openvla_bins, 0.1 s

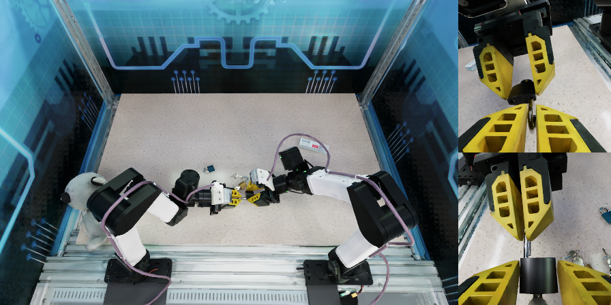R 71 141 924, -85 35 39, -7 -82 57, 31. L 29 151 912, 96 5 26, 4 94 -35, 6. Camera 938, -1 -55 -83

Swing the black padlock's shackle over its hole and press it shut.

128 128 128 128 128 128 0 128 128 128 168 130 139 15
